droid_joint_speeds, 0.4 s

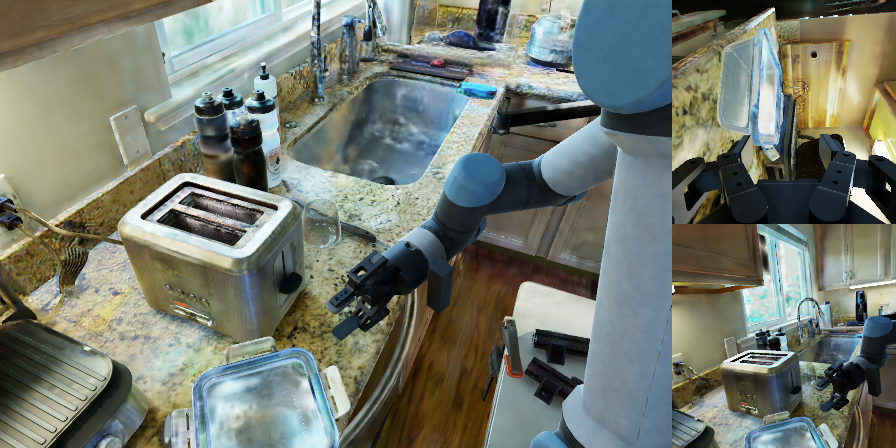R joints -231 -71 123 -69 -28 -255, 458 -6 115, 40 91 -13, 6 12 99, 60. Camera 279 372 628, 34 -70 -63, -90 -44 0

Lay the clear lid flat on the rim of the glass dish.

[-0.05, -0.17, -0.01, -0.01, -0.07, 0.15, 0.00]
